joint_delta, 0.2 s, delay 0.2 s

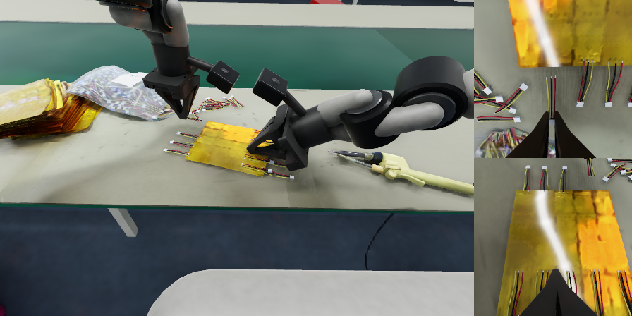R joints -84 65 -87 -134 67 18 -14, 366 27 14, 21 76 -62, 97 -26 0, 0. L joints -110 52 -96 -101 23 17 -71, 448 164 33, 1 1 -100, -96 30 -1, 5. Torso joints 320. Base. Camera 62 59 302, 70 0 -72, 1 -100 1

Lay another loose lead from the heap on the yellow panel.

L505500499498496490501495 B500500500
